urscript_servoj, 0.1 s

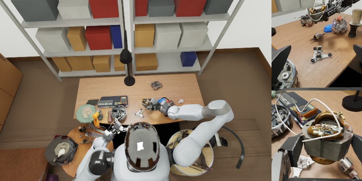R joints 36 38 -115 107 81 21 6, 499 -81 311, 56 68 -48, 76 -65 -1, 68. L joints 100 -52 -24 -124 -20 -3 20, 343 81 328, 68 -70 -21, -72 -70 0, 98. Camera -100 24 1556, 50 -2 -86, -5 -100 -1
servoj([0.6313, 0.6670, -2.0144, 1.8732, 1.4107, 0.3616, 0.1072]) # right
rq_move(78) # right
servoj([1.7450, -0.9055, -0.4250, -2.1653, -0.3440, -0.0562, 0.3575]) # left
rq_move(1) # left

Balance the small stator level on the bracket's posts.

servoj([0.3737, 0.7738, -1.9724, 1.7697, 1.2341, 0.6407, 0.2623]) # right
rq_move(185) # right
